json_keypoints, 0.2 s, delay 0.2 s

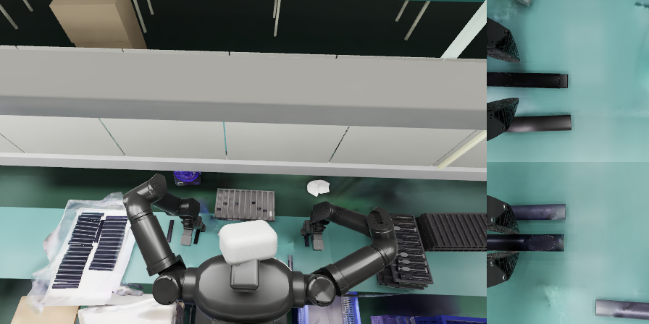R 320 -338 35, 0 1 -100, 0 100 1, 21. L 322 261 38, 0 1 -100, 8 100 1, 45. Camera -83 7 1436, 52 1 -85, 3 -100 1
{"right": {"points": [320.0, -338.9, 154.9, 320.5, -358.4, 34.8, 320.4, -317.8, 35.1]}, "left": {"points": [322.0, 260.6, 157.6, 325.1, 293.6, 37.8, 319.6, 229.0, 37.4]}}

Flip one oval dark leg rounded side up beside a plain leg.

{"right": {"points": [320.4, -339.3, 140.3, 320.4, -352.6, 20.2, 320.4, -325.1, 20.3]}, "left": {"points": [320.7, 260.3, 138.6, 323.1, 292.9, 18.7, 317.8, 228.6, 18.5]}}
